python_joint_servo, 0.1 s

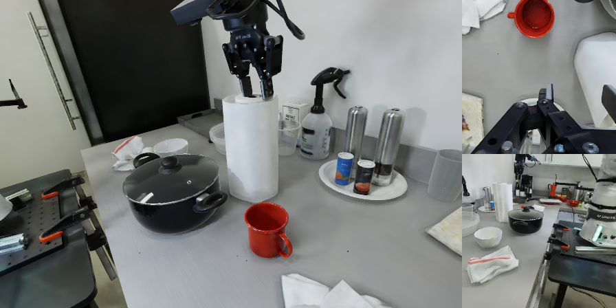R joints -12 16 -23 -108 12 131 -40, 552 -348 316, 14 -2 -99, 2 100 -1, 55. Camera 248 -681 409, 51 74 -44, 80 -60 -9
arm.servo_j([-0.211, 0.282, -0.400, -1.883, 0.213, 2.281, -0.698])
arm.gripper.move(0.055)

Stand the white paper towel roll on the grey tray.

arm.servo_j([-0.223, 0.260, -0.338, -1.902, 0.318, 2.345, -0.835])
arm.gripper.move(0.060)
